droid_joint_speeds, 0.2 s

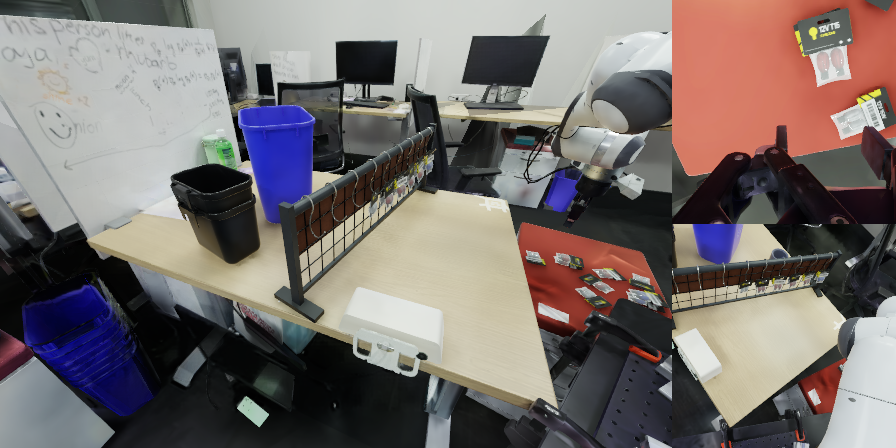R joints -20 71 -47 -87 65 128 -98, 358 -585 -35, 4 -1 -100, -10 99 -1, 58. Camera 229 513 460, 67 -51 -54, -61 -79 -1

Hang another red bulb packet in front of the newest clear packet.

[-0.08, 0.10, -0.01, 0.09, -0.20, -0.05, -0.12, 0.34]
